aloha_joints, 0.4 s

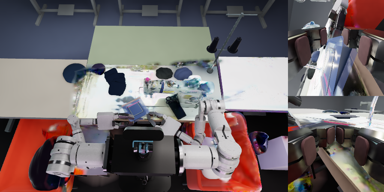R joints -32 87 83 85 -57 -105 -20, 404 -22 19, 58 81 -13, 81 -58 -1, 17. L joints -81 -99 70 -111 -80 108 143, 335 99 58, 10 -99 -13, -46 7 -88, 47. Camera -129 -10 1393, 46 2 -89, 2 -100 -1
[-1.422, -1.720, 1.214, -1.945, -1.391, 1.877, 2.494, 0.46, -0.562, 1.514, 1.449, 1.484, -0.993, -1.824, -0.346, 0.17]

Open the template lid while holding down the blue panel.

[-1.422, -1.720, 1.214, -1.945, -1.391, 1.877, 2.494, 0.49, -0.562, 1.514, 1.448, 1.484, -0.993, -1.824, -0.346, 0.17]
